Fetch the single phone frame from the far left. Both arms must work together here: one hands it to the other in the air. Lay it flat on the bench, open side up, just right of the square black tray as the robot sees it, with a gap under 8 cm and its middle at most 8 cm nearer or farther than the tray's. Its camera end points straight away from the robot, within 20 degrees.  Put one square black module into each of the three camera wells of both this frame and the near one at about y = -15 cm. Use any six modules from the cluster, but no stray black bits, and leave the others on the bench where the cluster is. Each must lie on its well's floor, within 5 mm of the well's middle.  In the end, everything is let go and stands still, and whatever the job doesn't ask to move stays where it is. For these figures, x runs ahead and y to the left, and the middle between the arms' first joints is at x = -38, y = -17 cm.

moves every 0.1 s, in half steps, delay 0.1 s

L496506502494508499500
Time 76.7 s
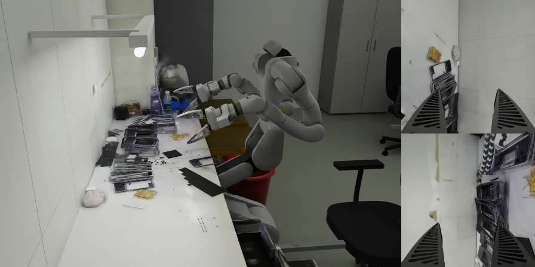C520 R467638754407536490536593504118e621646749 L479637632407535492466406494119e635646648

L492510501488516499500
L481520508476534498491e499486371
L473528511466548497491e490468328
L469536513460556496487
L467536513458560496492
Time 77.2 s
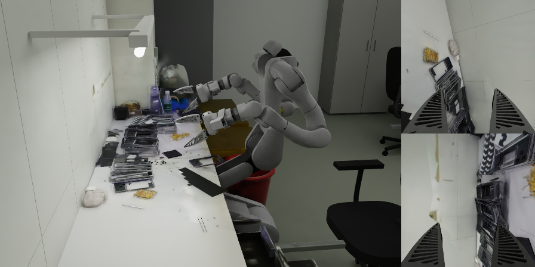C520 R467638754407536490536593504118e621646749 L476642632408537509465408519107e633642625

L467536509456560495488e434424338
L467534507456560497493e421412353
L469538507456560495488
L470536503458558496492
L468530501458558498488
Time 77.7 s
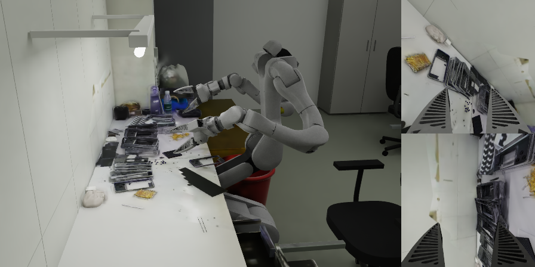C520 R467638754407536490536593504118e621646749 L468652635422549539484424563087e615624591

L467530493456558497493
L465526488456556497488
L460516482456556499492
L455506483458556502488e367388482
L450496483459556504492e370398495
